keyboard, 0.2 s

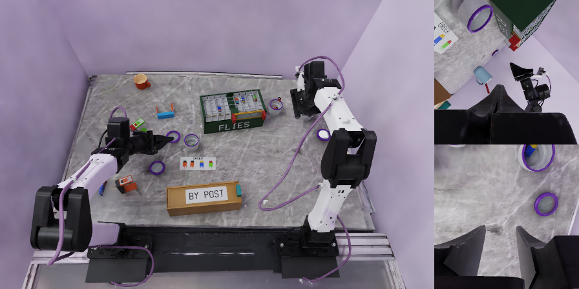R 344 820 618, 11 88 45, 98 -17 10, 42. L -149 805 494, 59 55 60, -7 -70 71, 0. Camera 965, 2 86 51, 100 -2 0

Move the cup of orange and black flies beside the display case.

R> a9 f7 w18 i3 e1 j1
